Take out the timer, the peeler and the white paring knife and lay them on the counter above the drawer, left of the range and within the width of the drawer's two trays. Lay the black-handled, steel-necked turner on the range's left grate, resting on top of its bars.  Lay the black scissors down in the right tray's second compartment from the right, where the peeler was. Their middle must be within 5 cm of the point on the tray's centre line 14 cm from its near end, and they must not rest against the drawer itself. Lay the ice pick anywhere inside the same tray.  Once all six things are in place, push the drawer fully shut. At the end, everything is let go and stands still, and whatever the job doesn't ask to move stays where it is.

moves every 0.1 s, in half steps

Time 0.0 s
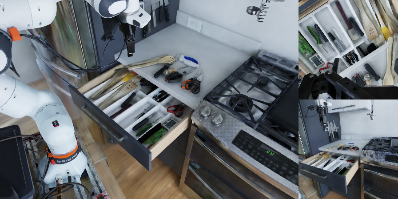C545 R485647474494598519477480595088e398583383

R502526499498494499493
R504550501497488497493
R510598499492476494482
R515634500491466492488
R516662499488460489477
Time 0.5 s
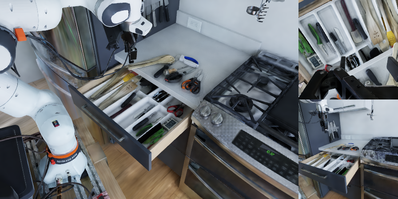C545 R486660474493599515467483593069e401582385

R518672499486458489487
R518674499486456489475
R518670499488454489486
R519668501488454489474
R517668501488454487483
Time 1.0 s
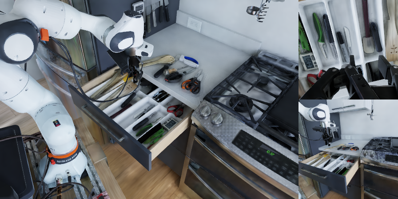C545 R488689473495600507446492584043e410580391

R515668502488458489479
R512670505491462490486
R510668505494474493494
R510666505497484497500
R508648506499490498500
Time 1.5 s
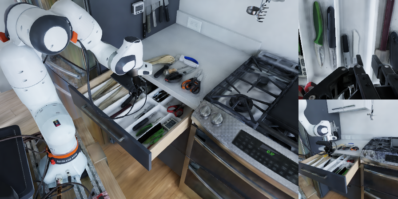C545 R490723473499600500430499571022e429582405

R508632506
R507598504
R511570503
R513536502
R516514504
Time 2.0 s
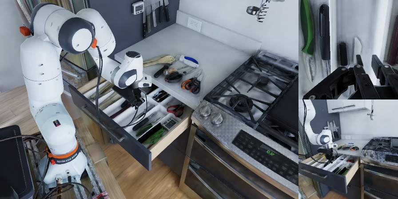C545 R489739473498600500428499569022e441587414

R516500506
R514496504
R514496504
R513496502
R511498501
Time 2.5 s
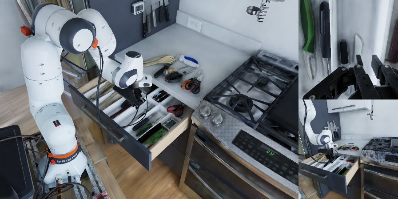C545 R490739474499600500428499570022e442587415

R506498500
R504500499
hold
hold
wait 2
R498520499
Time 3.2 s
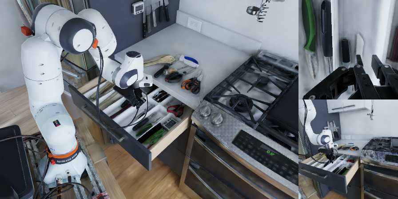C545 R491739474500600500429500570022e443587415

R496538495
R496556493
R493564492
R493552492
R493544496
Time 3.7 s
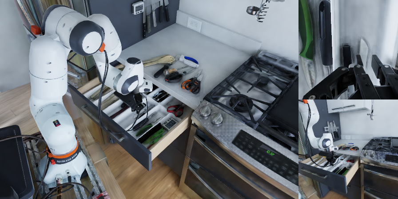C545 R491747472500600500429500570022e448590418

R494536502
R495522506
R496522507
R498520507
R497522505
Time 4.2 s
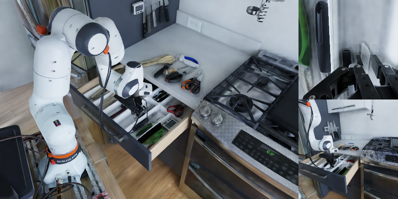C545 R490752472500600501429499570022e451593421

R497524505
R497524505
R497524505
R498520507
R500514506
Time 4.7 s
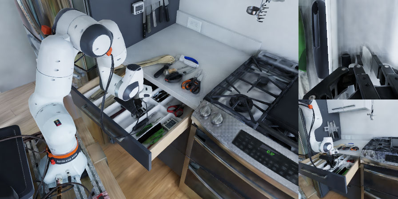C545 R490756472500600501429499570022e454595423

R500508506
R499506504
R497506503
R497506503
R497506503
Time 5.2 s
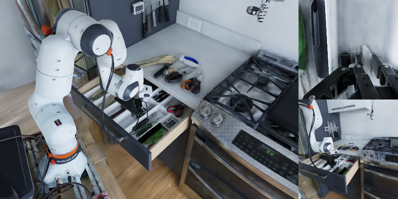C545 R490756472500600501429500570022e454596423

R497506503
R496506501
R496506501
R496506501
R496506501
R496506501
R496506501
R498502501
R500498500
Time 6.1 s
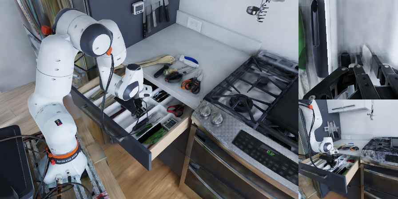C545 R490756472500600500429500570022e453596424

R500498500498500501477
R500498500498500501477
R500498500498500501479
R499498496499500502485
R498498494499500502485
R498498494499500502485
R498498494
R498498494
R498498494
R498498494
R498498494
R498498494
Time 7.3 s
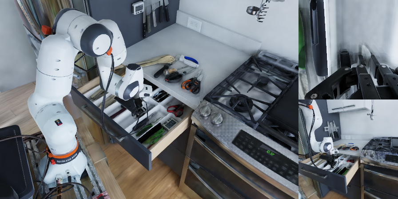C545 R491756473500600501429500570015e453596424

R498490494
R498482494
R499456496
R499430496
R499398498
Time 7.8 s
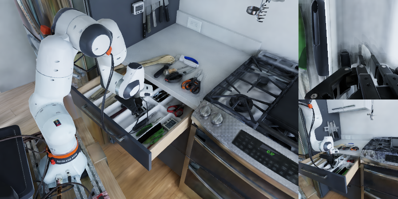C545 R490753473498600500430499571015e452594421

R501374498
R498342499
R493318498
R483308520
R473306542501498496490
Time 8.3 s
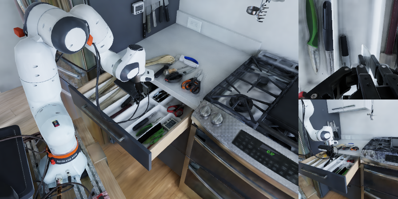C545 R491728476498600499430499571015e437585411

R462330582503498495490
R452356613
R449390643
R448414660
R462438672
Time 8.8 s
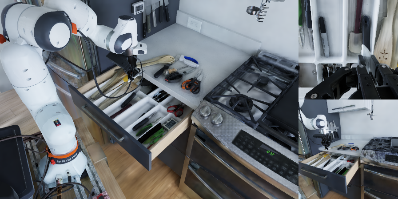C545 R483704497500600501428499570015e427583408

R477456680
R496476687
R508490692
R518502697
R523510700
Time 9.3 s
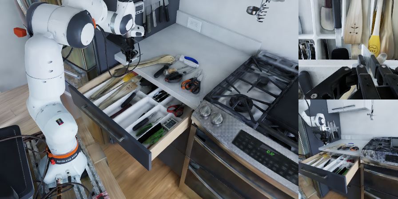C545 R480699525500600501428499569015e438588421

R526516703
R526518705
R525540687
R525564666
R521578617496502495490
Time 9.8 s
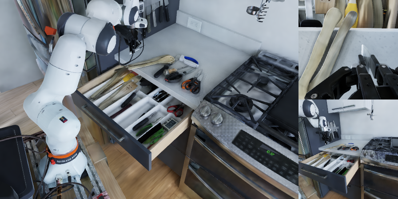C545 R483704557497600501428497569015e451609444

R515584577496502495490
R511562545498502494490
R508538527498502492490
R506516521500502492490
R503508518501502489490
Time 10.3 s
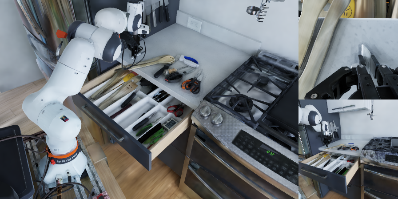C545 R485718564495600499429497570015e454622453

R501502516501502489490
R498500515501502489490
R498500515501502489490
R498500515502500491490
R500500515502500491490
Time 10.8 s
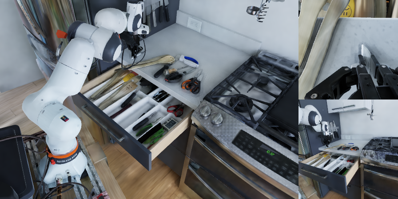C545 R485718564496600499429498570015e454622453

R500498515502500491490
R500498515502500491490
R500498513502500493490
R501498510
R504498505
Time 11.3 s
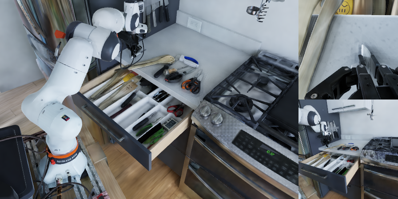C545 R484718566500600500429500570015e452623454

R504498501
R504500499
hold
hold
hold
R499500498501500502516
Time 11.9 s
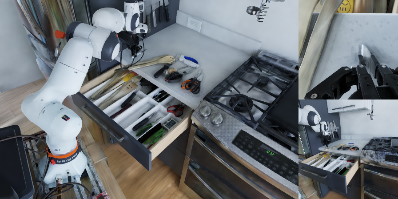C545 R485718567501600500429501570015e452623454

R499500498501500502516
R499500498501500502516
R499500498501500502508
hold
hold
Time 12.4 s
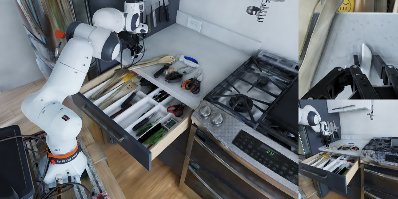C545 R485718566501600500429501570031e452623454

R496500499
R494500500
R496500499
hold
hold
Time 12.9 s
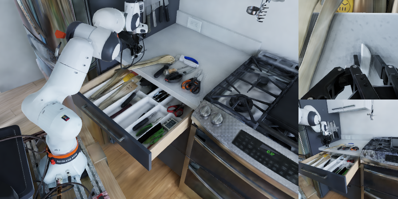C545 R485718567500600500429500570031e453623454

R498476499
R498452499
R504422493
R512400484
R542400454496500501505
R568412429494498502505
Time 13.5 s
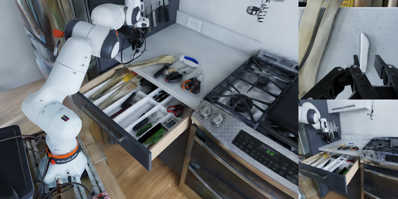C545 R487708567501600503430499571031e452620452

R596436404494498502508
R611456385493498504500
R617472377493498504508
R617480375493496504505
R616488379493504504507
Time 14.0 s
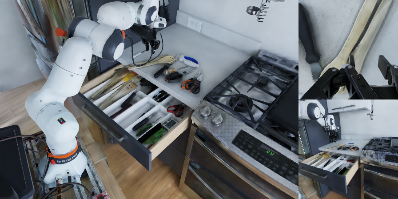C545 R511700552501600502430499572044e459614443

R613494384492514507500
R611502391490522507505
R609508398490526509500
R595510415491524511500
R587510434493522511500
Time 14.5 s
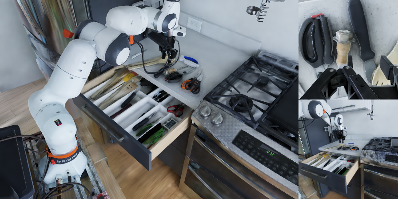C545 R536702530498600498442500582050e466614437

R563508458494516508500
R543506477496512507500
R520500492495506506500
R504496499495504506500
R498492501497502505500
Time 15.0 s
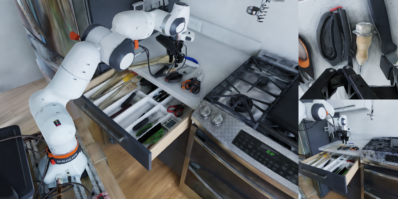C545 R544705526496600498448500585050e470618437

R494490502
R494490500
R494492500
R496494501
hold
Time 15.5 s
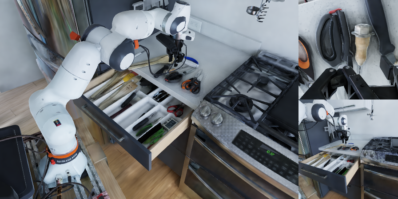C545 R543703526494600497448499586050e470618437

hold
hold
hold
hold
hold
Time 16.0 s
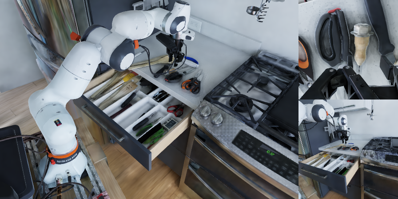C545 R543704526494600496448500586050e470619438

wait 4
R492512494500498500493
R484526488500496500493
R479538485500496500487
R477544486500496500493
R483532491501496498494
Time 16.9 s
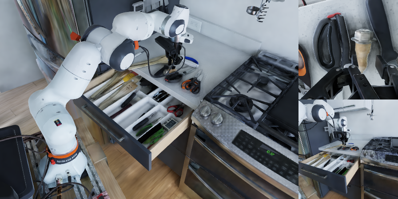C545 R541709525492600495447500585035e470619438

R489526493
R494520495503498495500
R496520495503498495500
R498520494503498495500
R501520496503498495500
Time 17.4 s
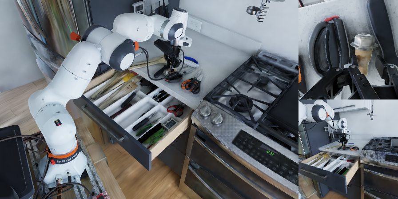C545 R540713524492600494447500585035e470619438

R501520496503498495500
R503520497505498494500
R504522499505498494500
R504516499
R501512498
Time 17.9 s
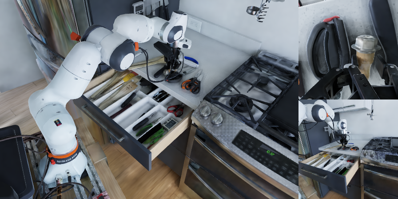C545 R540716524492600495447500585035e470619438

R502508499
R504506499
R504504499
R504504499
R501504496
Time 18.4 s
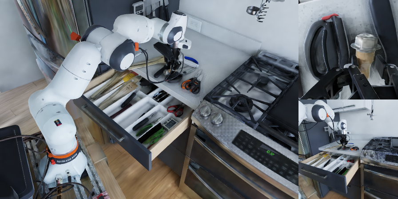C545 R540716525493600496447500585035e470619438

R500500494
R500496492
R500494492
R500494494
R499496498
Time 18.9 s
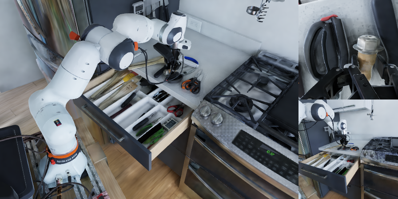C545 R540716524494600497446500584035e470618437

hold
hold
hold
hold
hold
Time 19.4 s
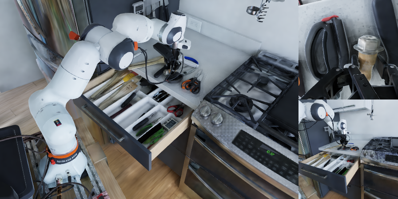C545 R540716523494600496446500584035e469617437

R501502502500502500465
R501502502501502502465
R501502502501502502467
R501502502501502502472
R501502504500502500472
R499502504500502500472
R499502504
R499502504
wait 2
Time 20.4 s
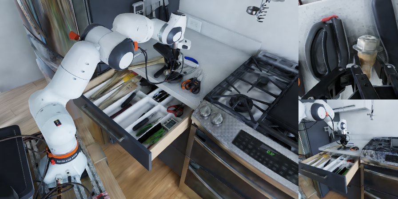C545 R540716524494600496446500584029e469617437

hold
hold
R501482502
R501462502
R499434498
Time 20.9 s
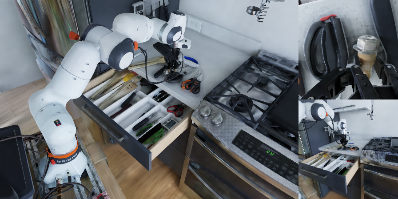C545 R540715524495600497447500585029e469616436

R494412493
R463392461498496501490
R433380430499492498490
R396410391503488497490
R367442358505482494490
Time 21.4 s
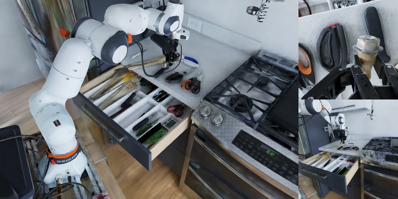C545 R537701522497600498446500584029e464608432

R351476338508480491490
R337500319508478491490
R321528301504476493490
R311550288502476493490
R314578287502478491490
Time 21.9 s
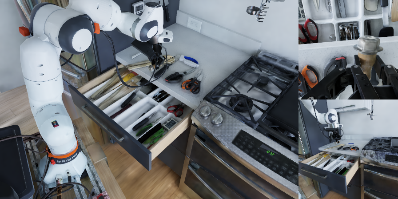C545 R517693504505600506436498577029e441587414

R325592294505478488490
R366622332509484487490
R406634376514490483490
R445648421514494483490
R469660453513496488490
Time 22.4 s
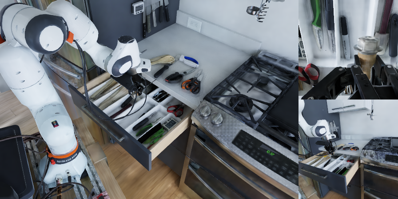C545 R494716479511599511430500571029e424581404

R486658475510496491490
R499654490507500496490
R507628496
R510604499
R512572507
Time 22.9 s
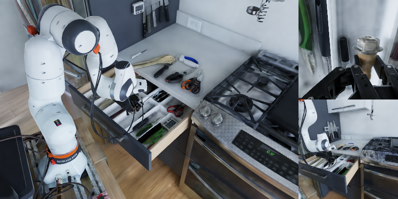C545 R490743474514598514428500570029e445588415

R514546512
R514532512
R513524509
R514514504
R513506502
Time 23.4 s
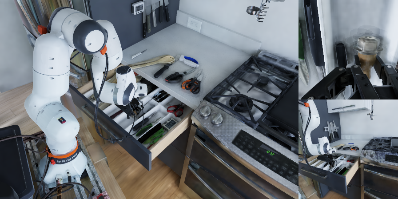C545 R490751475513598514429499570029e450594424

R513498500
R513494500
R513494500
R510494499
R506496500
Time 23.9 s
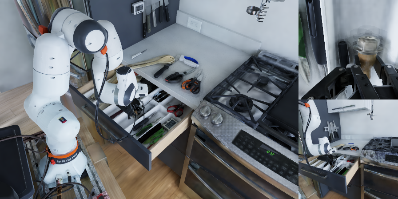C545 R492751475514598515429500570029e450594424

hold
hold
hold
hold
R500498500500500500514
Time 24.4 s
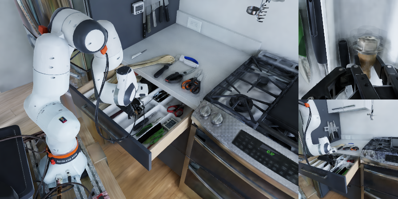C545 R492751475515598515429500570029e450594425

R500498500500500500509
R500498500500500500509
hold
hold
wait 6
R498474499
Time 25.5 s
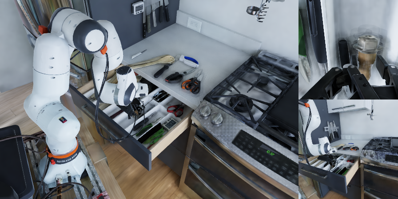C545 R492751476515598515429500570037e449594424

R498450499
R503426489
R506410477497500503500
R524430441498496520495
R541460402499492538495
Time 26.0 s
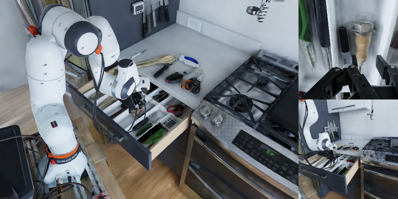C545 R495740476512598516430497572035e447588413

R553490377500490548493e530490412
R559510369505488557500e560508415
R550514397510490553500e568516427
R542510437513492542500
R517510488514492527500
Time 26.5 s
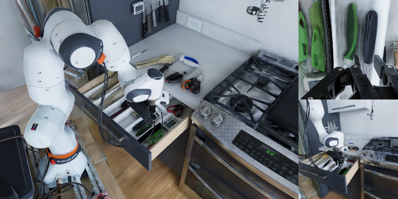C545 R505740453488598514432482571030e451588401

R496508520512492517500
R486504531510494512500
R487500527507496508500
R489498520507496508500
R492498515506498507500
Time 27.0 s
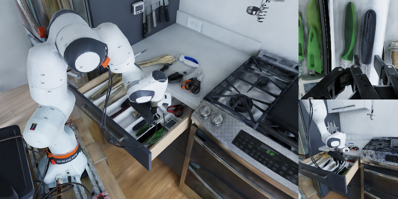C545 R505741455484597516431477569030e455589400

R496500514506498505500
R498500507
hold
hold
hold
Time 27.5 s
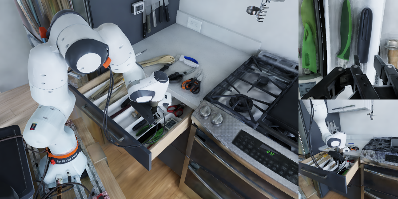C545 R504741456482597518431474568030e455589399

hold
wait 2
R500516500
R500530500
R502530499
R506538498
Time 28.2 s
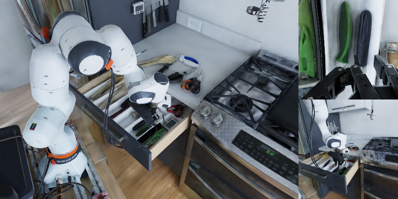C545 R503743456480596519432472568030e457590399

R511540501
R511540501
R506534507
R503528510
R503522510496502495500
